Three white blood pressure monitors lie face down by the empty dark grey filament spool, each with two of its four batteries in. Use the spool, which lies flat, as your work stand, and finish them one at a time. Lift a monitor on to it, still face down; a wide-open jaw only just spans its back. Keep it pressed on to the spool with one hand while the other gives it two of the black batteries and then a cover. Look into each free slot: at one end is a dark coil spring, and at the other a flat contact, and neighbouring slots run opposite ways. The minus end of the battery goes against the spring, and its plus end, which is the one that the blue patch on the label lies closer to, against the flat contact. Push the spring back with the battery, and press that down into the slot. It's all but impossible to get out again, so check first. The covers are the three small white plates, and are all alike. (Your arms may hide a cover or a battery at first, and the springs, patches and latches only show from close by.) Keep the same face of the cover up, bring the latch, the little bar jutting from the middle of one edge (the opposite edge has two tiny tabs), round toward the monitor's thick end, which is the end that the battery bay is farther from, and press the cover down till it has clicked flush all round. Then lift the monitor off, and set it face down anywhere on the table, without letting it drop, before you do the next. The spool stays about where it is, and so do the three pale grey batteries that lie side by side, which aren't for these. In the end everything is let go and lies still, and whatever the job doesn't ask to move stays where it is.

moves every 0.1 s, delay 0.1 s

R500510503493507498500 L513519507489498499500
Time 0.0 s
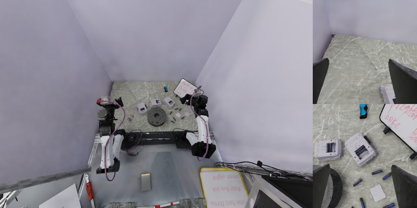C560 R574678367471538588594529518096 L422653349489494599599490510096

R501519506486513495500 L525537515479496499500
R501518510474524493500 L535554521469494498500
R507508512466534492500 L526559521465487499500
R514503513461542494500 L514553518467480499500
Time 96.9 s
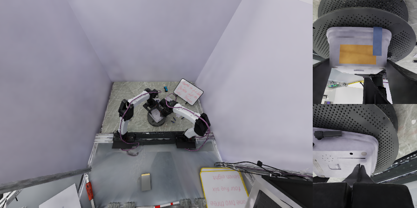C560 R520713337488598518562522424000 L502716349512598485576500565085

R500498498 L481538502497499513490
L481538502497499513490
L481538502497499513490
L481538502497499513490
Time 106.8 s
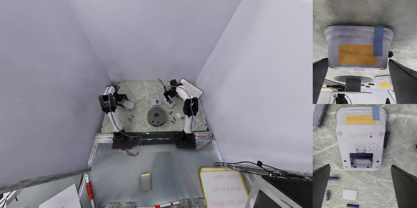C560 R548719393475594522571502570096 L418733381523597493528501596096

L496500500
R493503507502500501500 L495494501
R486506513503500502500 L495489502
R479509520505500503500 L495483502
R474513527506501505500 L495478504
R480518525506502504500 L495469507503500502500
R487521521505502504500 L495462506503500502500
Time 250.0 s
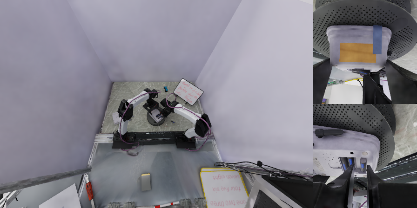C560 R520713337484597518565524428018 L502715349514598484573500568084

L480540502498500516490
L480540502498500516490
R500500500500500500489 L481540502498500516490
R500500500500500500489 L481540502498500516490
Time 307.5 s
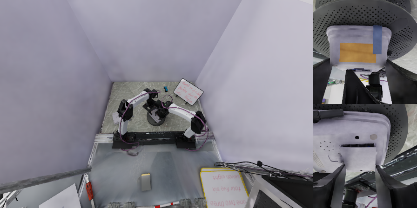C560 R511714333489598515563519424045 L502715349514598484573500568084

R500501500500500500510 L481540503498501515490
L481540502498500516490
L481540502498500516490
L481540502498500516490
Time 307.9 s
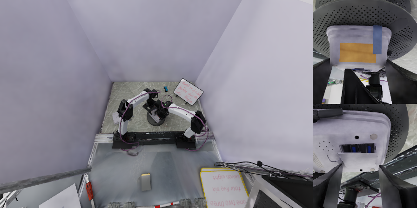C560 R511715333488598514563518424056 L502715349514598484573500568084

R501493500503500501500 L481540503498501515490
R501486500504500503500 L481540503498501515490
R504485505504499504500 L481540503498501516490
R508485509505497504500 L481540502498500516490
R511488512504496503500 L481540502498500516490
R512491512503494502500 L481540503498500516490
R508493507502494502460 L481540503498501515490
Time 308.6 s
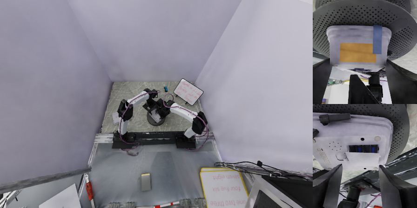C560 R513712336486598517562522424056 L502715349514598484573500568084

R504493502502494502460 L481540503498501515490
R501493499502495502465 L481540503498501515490
R500493498502496502492 L481540502498500516490
R500493499502497501495 L481540502498500516490
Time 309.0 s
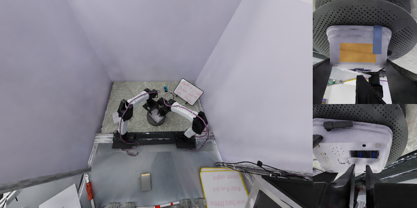C560 R515712338485598516563522426013 L502715349514598484573500568084

R500494499502497501500 L481540502498500516490
R500494499502498501500 L481540503498501515490
R500496499 L481540503498501515490
R500502500500499499500 L481540503498501516490
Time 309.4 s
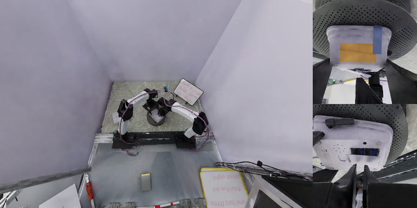C560 R515710337484597517565524428011 L502715349514598484573500568084

R500508500498499498500 L481540502498500516490
R500512500497500497500 L481540502498500516490
R500515500496500496500 L481540503498500515490
R500517500496501496500 L481540503498501515490
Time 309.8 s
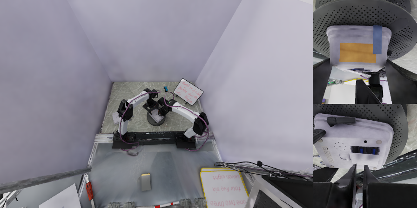C560 R515710337483597518565524428011 L502715349514598484573500568084

R500518499496500495500 L481540503498501516490
R500516500496501496500 L481540502498501516490
R500515500496501496500 L481540502498500516490
R506522499496501493500 L481540503498500515490
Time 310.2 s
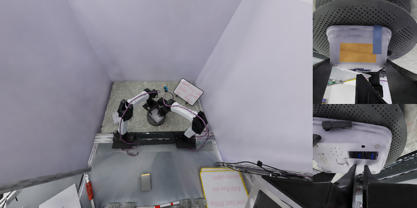C560 R515713337486598515566521428011 L502715349514598484573500568084

R511527498496501491500 L481540503498500515490
R514531497496501490500 L481540503498501515490
R514530497496501490500 L481540502498501516490
R517530497496502488500 L481540502498501516490
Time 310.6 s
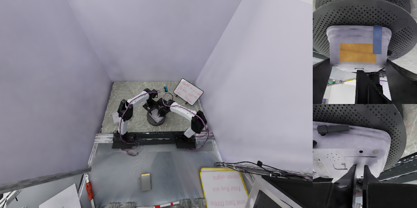C560 R515715337487598515566520428011 L502715349514598484573500568084

R519532497496502487500 L481540502498500516490
R521535496496502486500 L481540503498500515490
R522537496496502485500 L480540503498500516490
R524540495495502484500 L481540503498501516490
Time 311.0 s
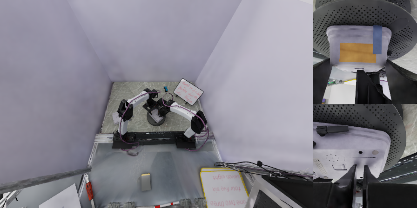C560 R515715337486598515566520428011 L502715349514598484573500568084

R526542495495502483500 L481540502498501515490
R527545495495502482500 L481540502498501515490
R528544495495502482500 L481540503498500516490
R528542495495502482500 L481540502498500516490
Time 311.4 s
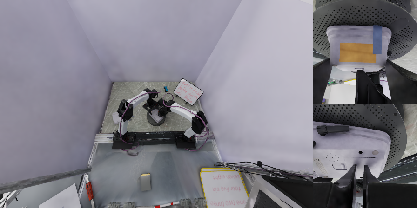C560 R515715337485598516566521428011 L502715349514598484573500568084

R527541496495502482500 L481540502498501516490
R527541496495502482500 L481540503498501515490
R527541496495502482500 L480540503498501515490
R527541496495502482500 L481540503498500516490
R527541496495502482500 L481540502498500516490
R527541496495502482500 L481540502498500516490
R527541496495502482500 L481540503498501515490
R519529497496502487500 L481540503498501515490
R512517499498501492500 L481540503498501516490
R505505500499501496500 L481540502498500516490
R498497501499501500500 L481540502498500516490
R499491500 L481540503498500516490
R501484498 L480540503498501515490
R516471500500497495520 L481540503498501515490
R531460503501493490520 L481540502498501516490
R555465506503487483540 L488523501498500510490
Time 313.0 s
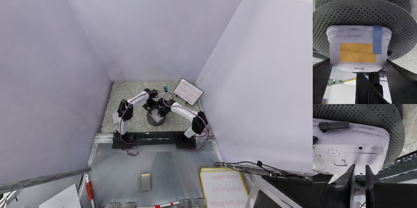C560 R516712337486598515567521429022 L502715349514598484573500568084

R575477507504483475534 L494507499499500504490
R590492505505479469540 L501491499499500498490
R594497504505477466540 L508476498500500493490
R569499503504482474530 L508474498500500493490
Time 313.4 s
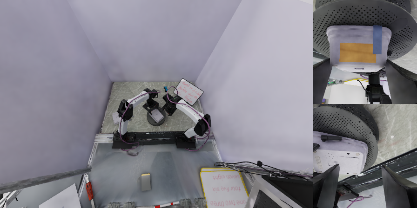C560 R534704341498598521578514439073 L502715349514598484573500568084

R545501499502487481515 L507473498500500494490
R523503498500492487500 L507471498500500494490
R513504498499496491500 L507471498500500494490
R511504498499499493500 L506472497500500494490
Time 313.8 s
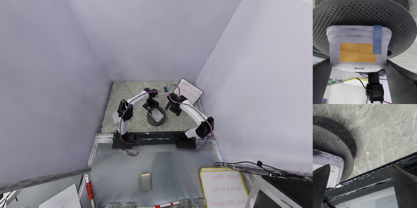C560 R545703342509596525587505450096 L502713349515598485573500568084

R509503498499500494500 L505472497499500494490
R508503498499500495500 L490475510500501495490
R505502499499500496500 L475477523501502495490
R503502499 L462480536502504496490
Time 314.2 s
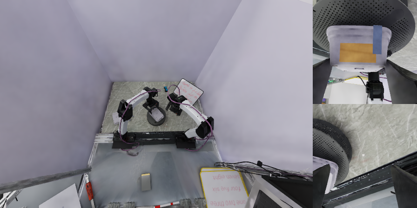C560 R548703341512596525587501451096 L501710350515598485573499568084

R501502500 L453484542503505497490
R499502500 L453489541503507498490
R498502501 L454497538502509499490
R498501501 L454505537500510500490
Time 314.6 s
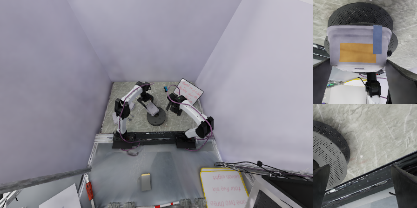C560 R548703342514596525587500451096 L487705363518598491573493568084

L453508538500510500490
L453507540500510499490
L453505539501510499490
L467515525498508500490
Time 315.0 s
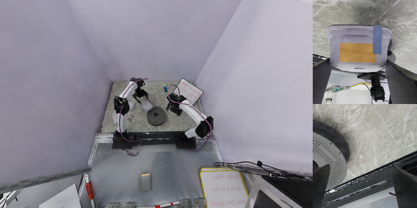C560 R548704342515596525587499451096 L472708377516598493576492564084

L482526510495507501490
L494536497492506502490
L501543494491505501490
L502547496491504501490
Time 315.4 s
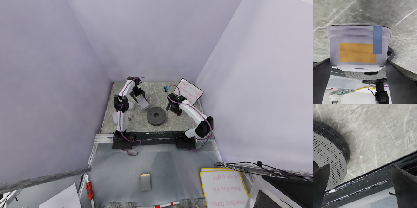C560 R548704342515596525587499451096 L464714382514599491579494562084

L503548498492503501490
L504539501496502500490
L504529501500502499490
L504520499500502499490
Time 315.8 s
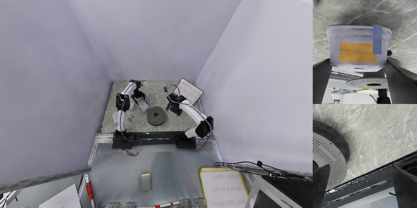C560 R548704342515596525587499451096 L464727382512598485579500561084

L503515499499502499490
L503509499498502499490
L503509497496501499490
L502511495495501499490
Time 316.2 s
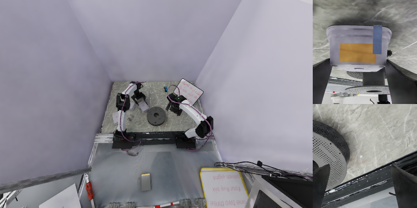C560 R548704342515596525587499451096 L464730383512598487580498561084

L502513494494501499490
L502511494495501499490
L502509494495501499490
L502507494495501499490
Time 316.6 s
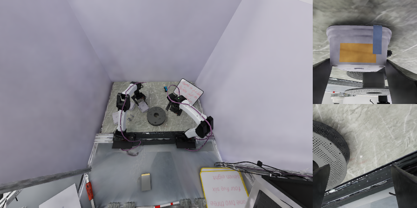C560 R548704342515596525587499451096 L464731383512598486580499561084

L502506493495501499490
L502506493495501499490
L502506493495501499490
L502506493495501499490
L502505494496501499490
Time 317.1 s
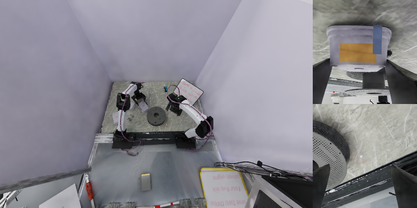C560 R548704342515596525587499451096 L464732382512598485580500561084

L501503495497501500490
L501502497
L501502498498501500514
L501502498498501500514
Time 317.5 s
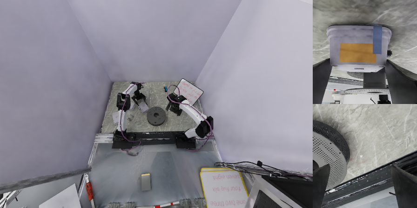C560 R548704341514596524587499451096 L465732381513598483580500560084

L500502498499501500513
hold
L499496506504500501500
L499496507504499501500
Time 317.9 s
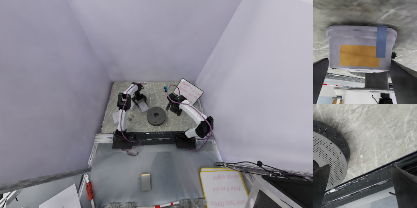C560 R548704342514596525587499451096 L465734379513597478581503559096

L499496506504499501500
L498491507504499501500
L498486508504499500500
L498480507504499500500
L498475506503499500500
L498467502
L498460500
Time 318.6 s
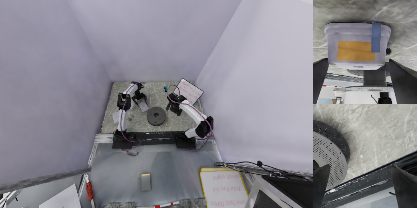C560 R548704342514596525587500451096 L466731381514597480581501559096

L497454499502500500500
L497451497503500500500
L496450494505500499500
L497447494507500498500
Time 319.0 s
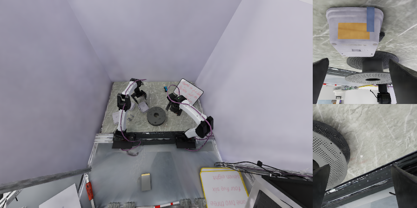C560 R548704342514596525587500451096 L466721383514598483581498559096

L497457495507500498500
L498469497505500498500
L497484497
L497492498
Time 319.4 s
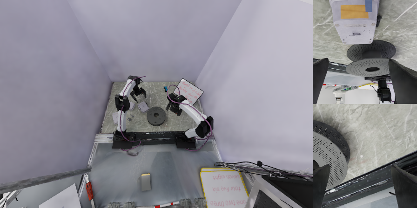C560 R548704342514596525587500451096 L466711382516598489581494559096

L497494499
L497494500
L498494500
L498494501
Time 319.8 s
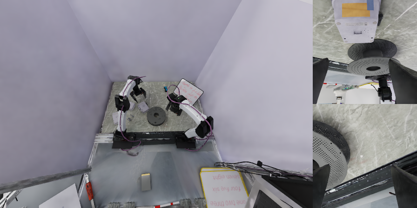C560 R548704342514596525587500451096 L466710381515598488581495559096

L498495501
L498495501
L499497501
hold
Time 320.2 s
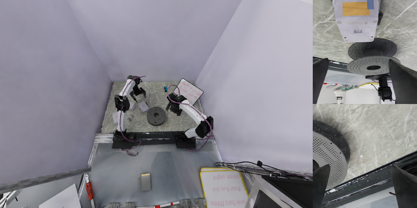C560 R548704342514596525587500451096 L465709381516598489581494559096

hold
L500502501
L500502500
L500502501
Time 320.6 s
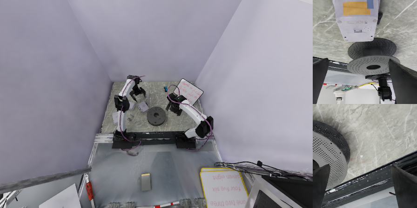C560 R548704342514596525587500451096 L465708381516598490581493559096

hold
hold
hold
hold
